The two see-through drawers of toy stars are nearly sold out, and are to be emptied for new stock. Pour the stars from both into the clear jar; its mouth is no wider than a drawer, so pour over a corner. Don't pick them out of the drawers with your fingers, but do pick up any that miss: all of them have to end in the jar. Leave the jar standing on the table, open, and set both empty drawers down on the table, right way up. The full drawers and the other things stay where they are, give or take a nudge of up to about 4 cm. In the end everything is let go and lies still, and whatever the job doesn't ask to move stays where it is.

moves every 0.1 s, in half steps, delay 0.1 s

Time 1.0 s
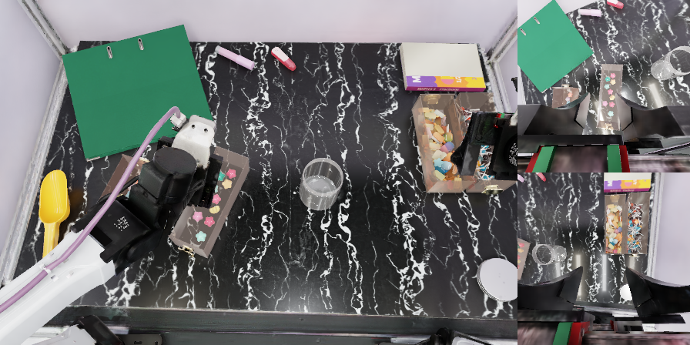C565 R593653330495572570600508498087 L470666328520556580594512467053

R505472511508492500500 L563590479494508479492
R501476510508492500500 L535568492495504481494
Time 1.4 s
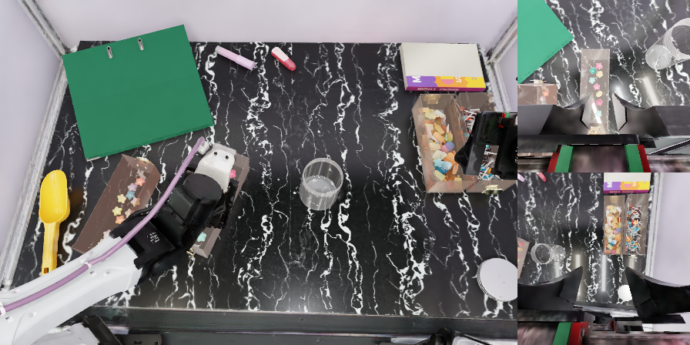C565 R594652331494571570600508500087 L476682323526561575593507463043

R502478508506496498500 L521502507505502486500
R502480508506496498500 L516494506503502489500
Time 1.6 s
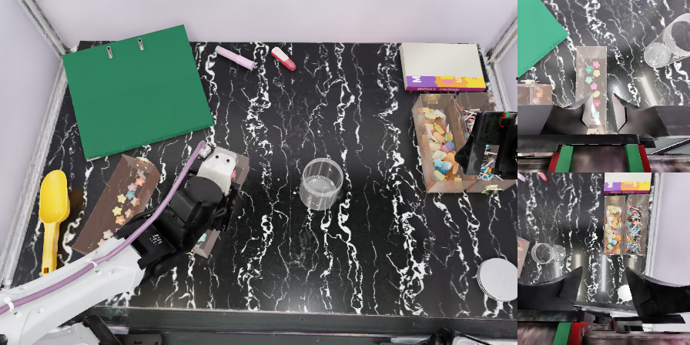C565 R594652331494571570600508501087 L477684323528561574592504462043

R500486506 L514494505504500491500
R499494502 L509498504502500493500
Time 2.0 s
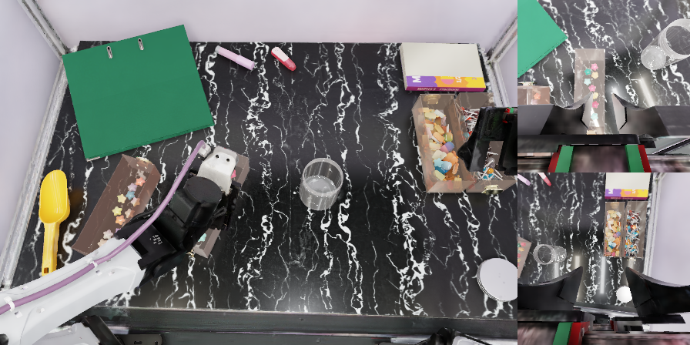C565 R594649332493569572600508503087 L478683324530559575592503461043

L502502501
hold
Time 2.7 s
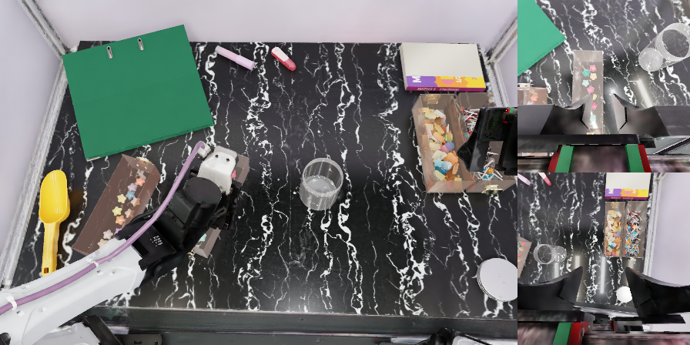C565 R594650332493569572600508503087 L479683324531558575592501461043

L518538520507502494500
L515562519503502497500
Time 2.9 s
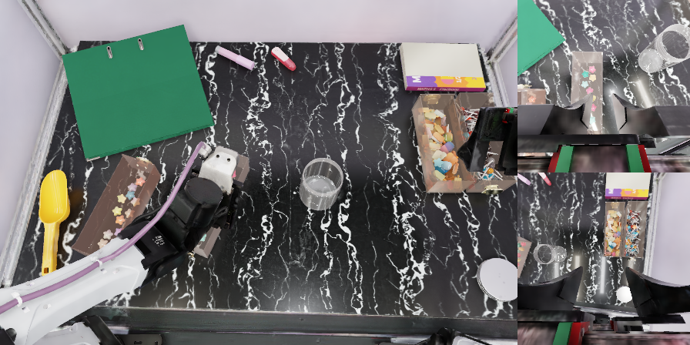C565 R594650332493569572600508503087 L480685325532557576592500461043

L511566518500502500490
L509558518501502502490
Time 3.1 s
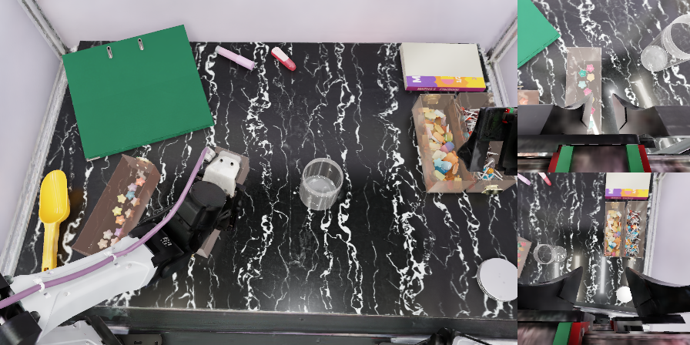C565 R594650332493569572600508503087 L481692325532559575592500461041

L509532518504502499460
L509518516506500498467
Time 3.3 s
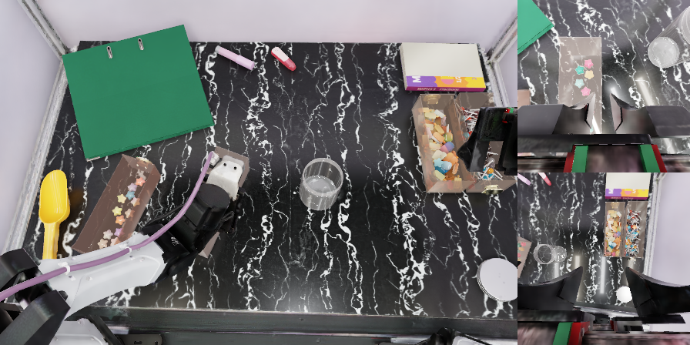C565 R594650332493569572600508503087 L481698326531560574592501461028

L505504511506502498479
L502500508
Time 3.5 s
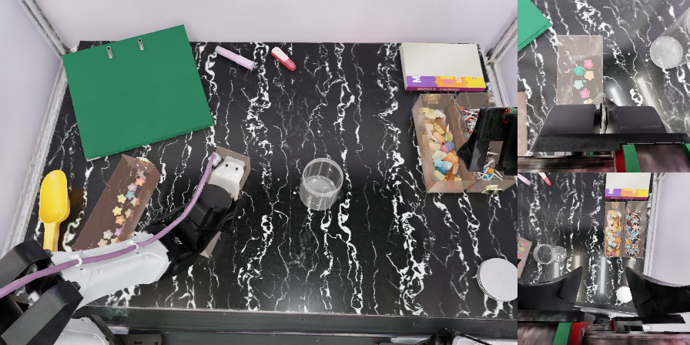C565 R594650332493569572600508503087 L481699327531560574592501461002

L502500506
L501500504
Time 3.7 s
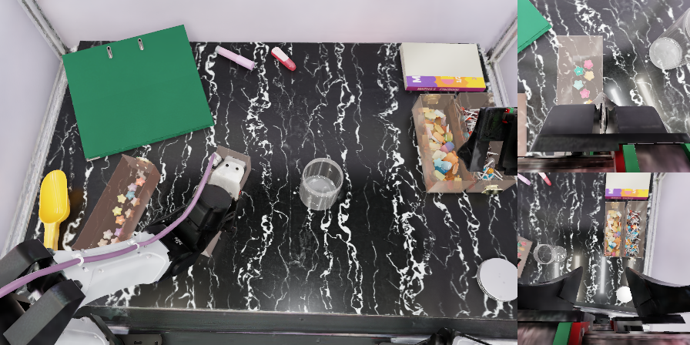C565 R594650332493569572600508503087 L482699327531559574592501461002

L493502496495498505499
L484504486488496509499
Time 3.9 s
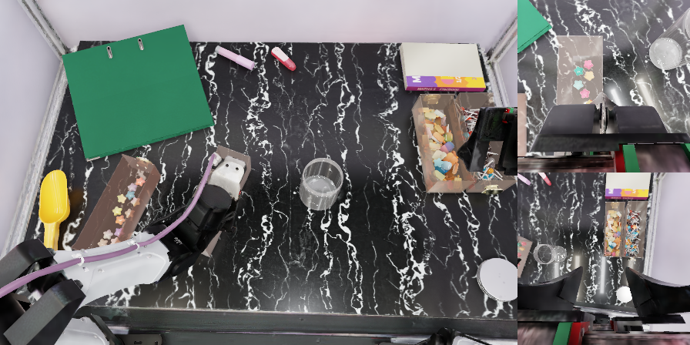C565 R594650332493569572600508503087 L482699327531559575592501460002

L483492476481494513499
L482482465474494518499
L488466456465490522499
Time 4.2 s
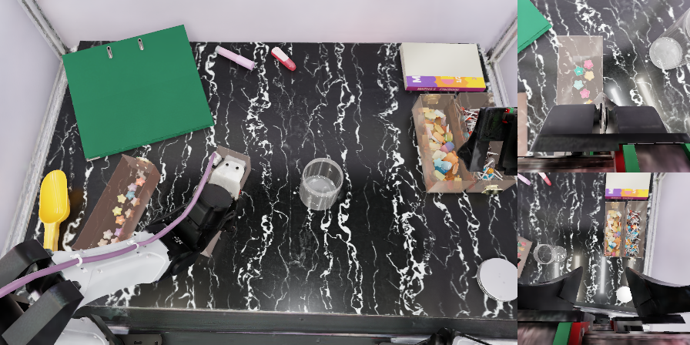C565 R594650332493569572600508503087 L481699327530561573592501461002

L493452450461490523499
L503440443457490526499
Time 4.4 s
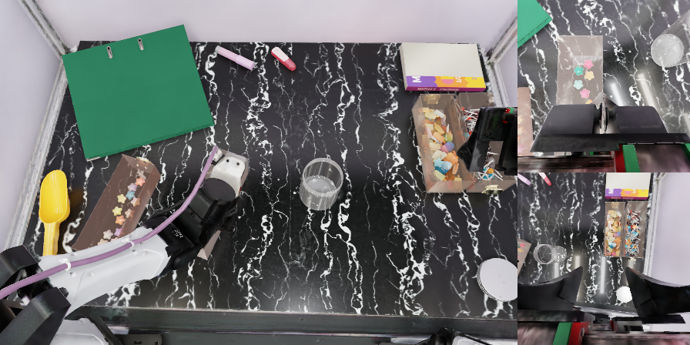C565 R594650332493569572600508503087 L481697325527567569593501463002

L502432439455488527499
L501428435452486528499
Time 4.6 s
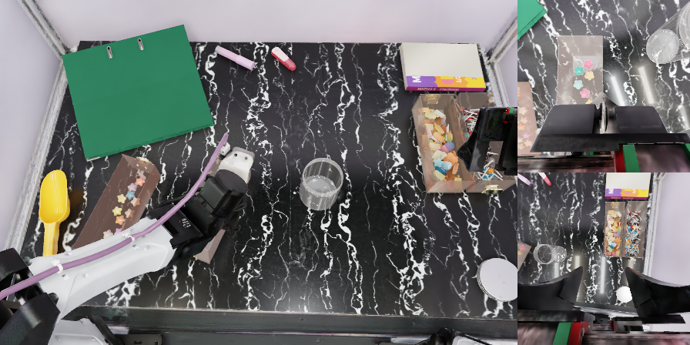C565 R594650332493569572600508503087 L484692322523574563593501464002

L498434432448486531499
L497442422441486533499
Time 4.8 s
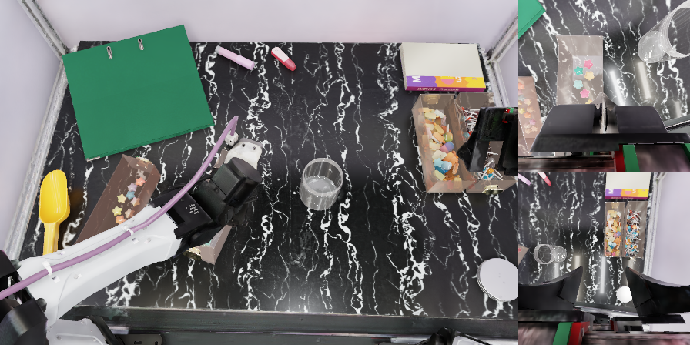C565 R594650332493569572600508503087 L487685320520580557594501466002

L499442413437486534499
L513428411436482526499
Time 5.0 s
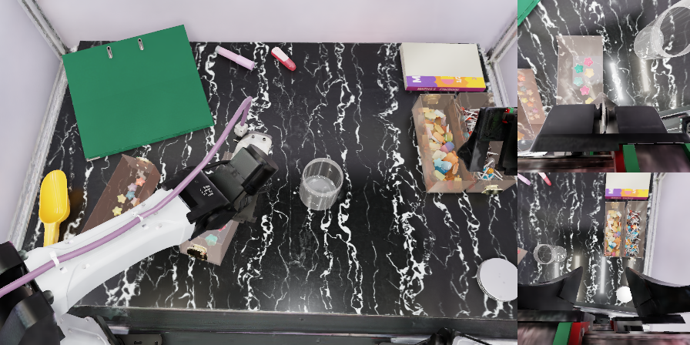C565 R594650332493569572600508503087 L490681318515587548595501469002

L524416413439480519499
L547402421444476501499
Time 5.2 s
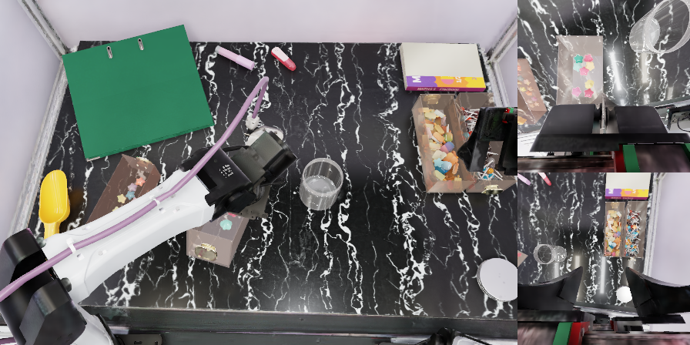C565 R594650332493569572600508503087 L494675315511592537596500472002

L563394427449474487499
L570398435457472470499
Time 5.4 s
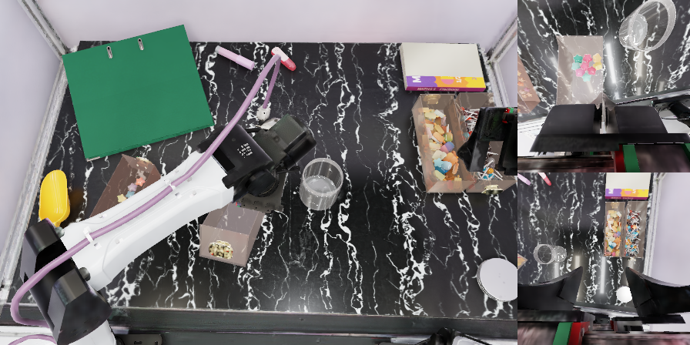C565 R594650332493569572600508503087 L501668313512595528597494477002

L572404443462470461499
L567416451467470453499
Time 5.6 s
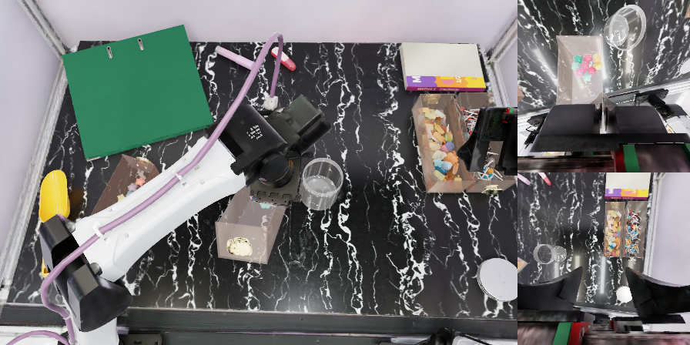C565 R594650332493569572600508503087 L508661312520595522597483484002

L573422464469470448499
L584428479474470443499
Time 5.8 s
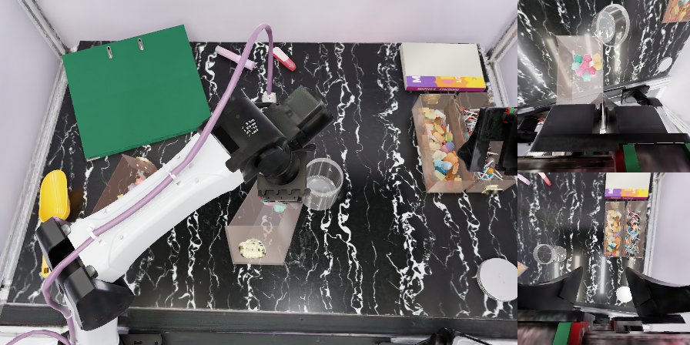C565 R594650332493569572600508503087 L512657310527594519596474491002

L596424497478470435499
L603430507482470434499
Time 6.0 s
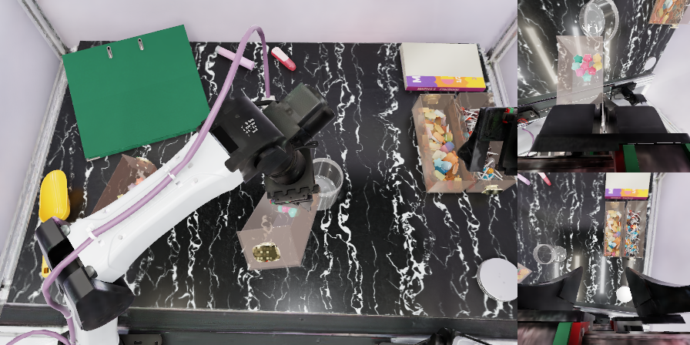C565 R594650332493569572600508503087 L519654309538591515592461502002

L605436511483474436499
L597442513486478442499
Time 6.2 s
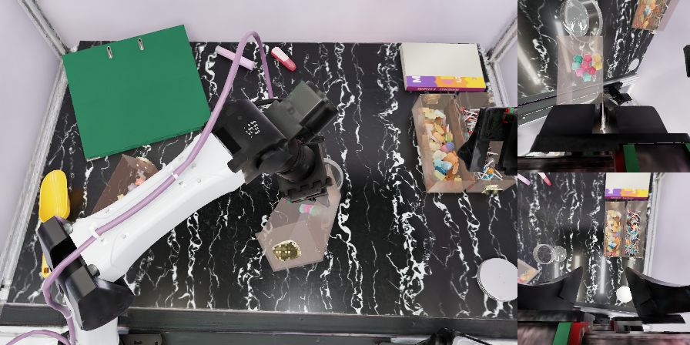C565 R594650332493569572600508503087 L526653310548586514586450511002

L590444517488482447499
L572454514491488459499
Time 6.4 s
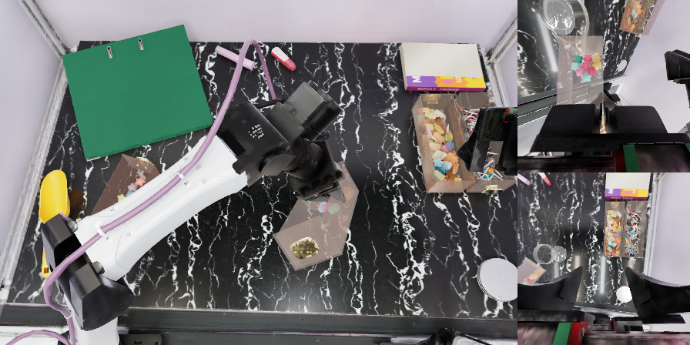C565 R594650332493569572600508503087 L533652312557581515579441518002

L558466509494492469499
L538476502494496479499
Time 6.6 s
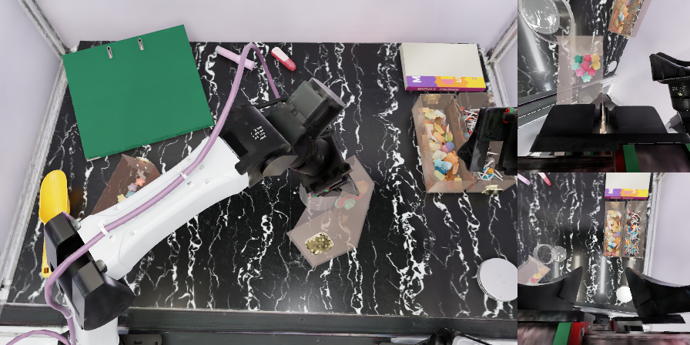C565 R594650332493569572600508503087 L536650313562576516573436522002

L524484496494500487499
L514482492495502491499
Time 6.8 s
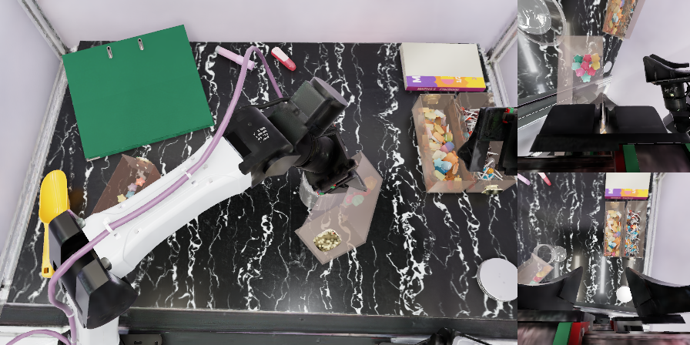C565 R594650332493569572600508503087 L540649315566573517569432524002

L511480489498504492499
L509478489500504492499
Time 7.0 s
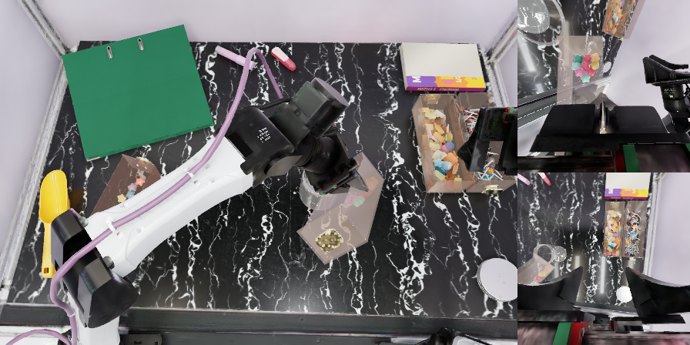C565 R594650332493569572600508503087 L540650315566573516569432525002

L508478490500504492499
L508478490500504494499
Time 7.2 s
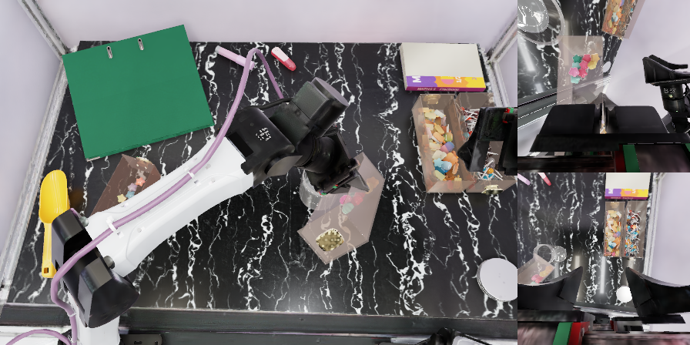C565 R594650332493569572600508503087 L540650315567573516568431525002

L504482491
L502484493
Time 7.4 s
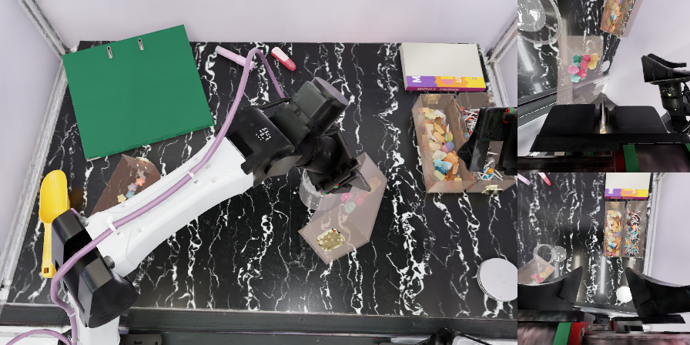C565 R594650332493569572600508503087 L541649314568572515568431525002

L502486493
L501486496
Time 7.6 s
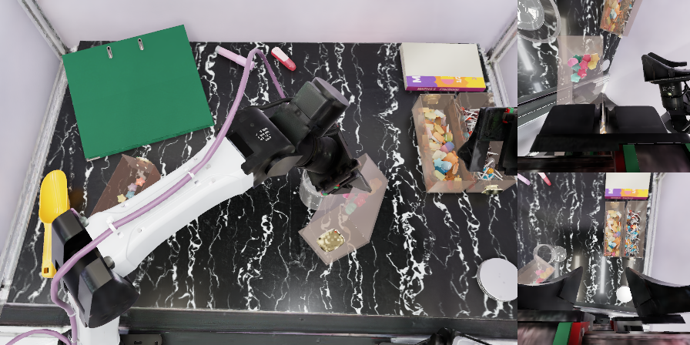C565 R594650332493569572600508503087 L541649314568572515568431525002

L499486498
L500486500
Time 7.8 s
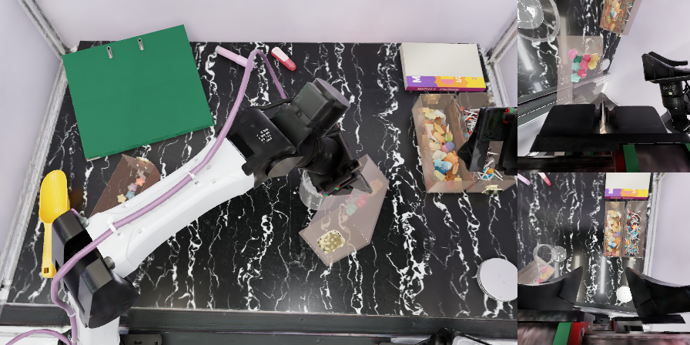C565 R594650332493569572600508503087 L541649314568572514568431525002

L499486502
L498488501
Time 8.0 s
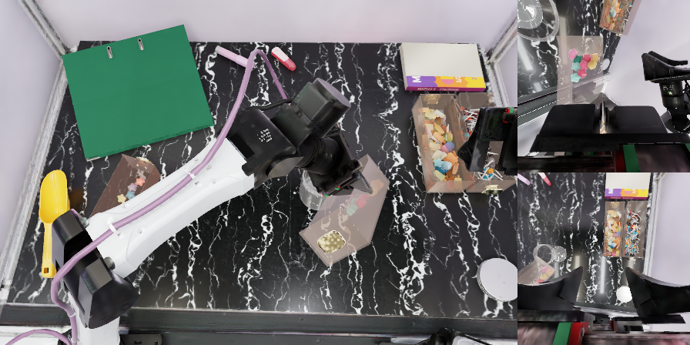C565 R594650332493569572600508503087 L541649313568572514568430525002

L496494501
L496498499
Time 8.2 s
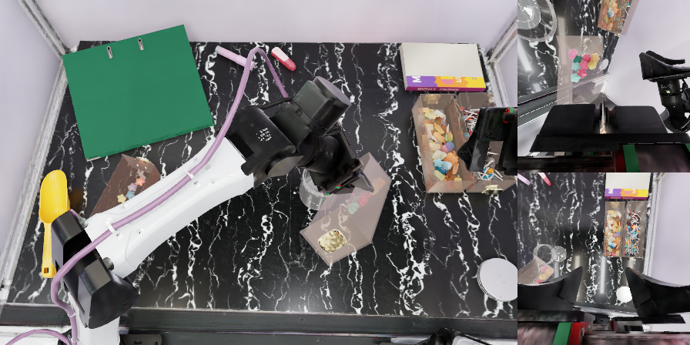C565 R594650332493569572600508503087 L542648314569571515567430524002

L496498499
L496498499
L496498499
L496498499
L496498499
hold
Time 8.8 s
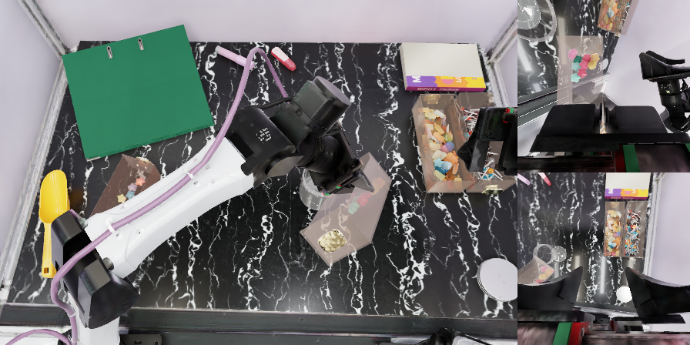C565 R594650332493569572600508503087 L542647314569571515567430524002

hold
L498504501
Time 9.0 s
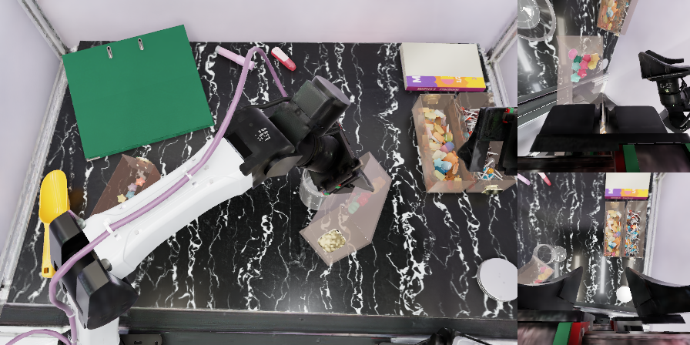C565 R594650332493569572600508503087 L542647314569570515567429524002

L498506501
L499506502
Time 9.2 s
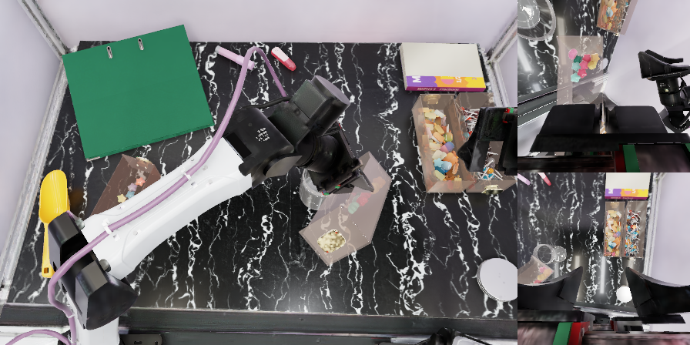C565 R594650332493569572600508503087 L541647313569570515567429524002

L499506502
L501502496491504496499
L503498489483508492499
L495500497469510486499
L488506508460512482499
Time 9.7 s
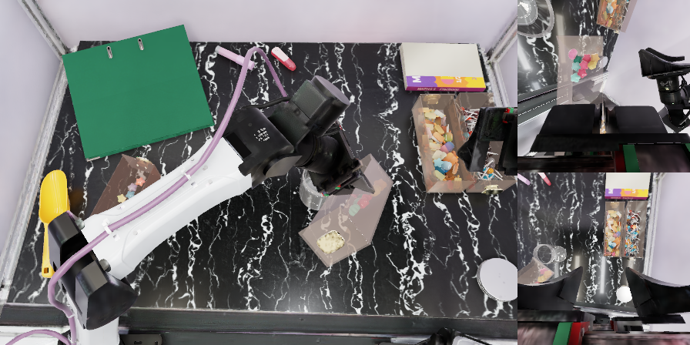C565 R594650332493569572600508503087 L542646312571570512566429524002

L481514528451512480499
L479524537447512481499
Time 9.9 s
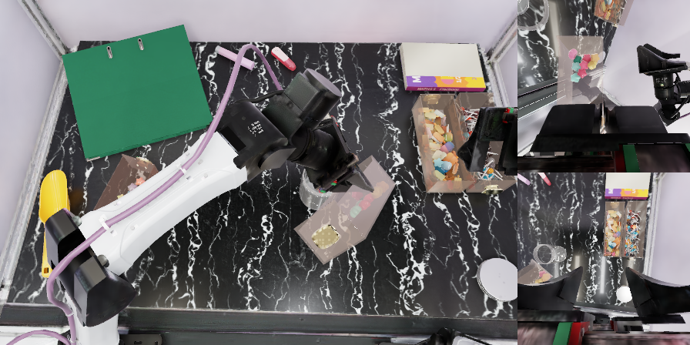C565 R594650332493569572600508503087 L541644312573568507564428527002

L487536535448514483499
L493536529450514485499
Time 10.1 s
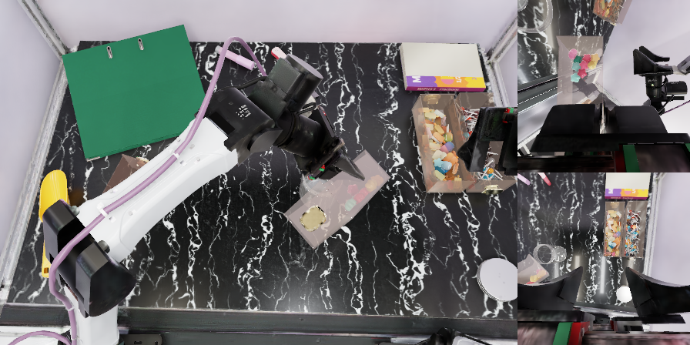C565 R594650332493569572600508503087 L537644318577563499559428536002

L495524520455514485499
L495514514458514484499
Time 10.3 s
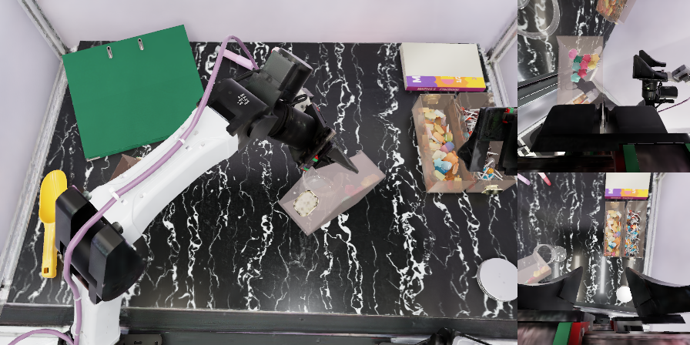C565 R594650332493569572600508503087 L536647321579561492558430542002

L495508512462512483499
L494512510463512485499
